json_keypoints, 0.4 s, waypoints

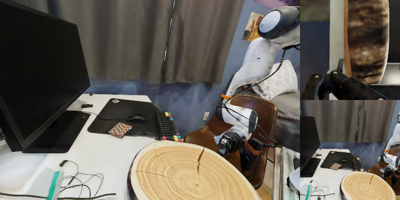R 272 110 48, 10 99 -2, 1 2 100, 88. Camera 214 593 398, 62 -70 -36, -71 -69 12
{"arm": {"points": [259.5, -9.4, 50.5, 271.3, 108.7, -6.5, 272.3, 111.2, 101.6]}}

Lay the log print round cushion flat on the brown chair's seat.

{"arm": {"points": [264.1, 44.6, 42.7, 276.0, 161.9, -15.8, 276.6, 165.9, 92.1]}}
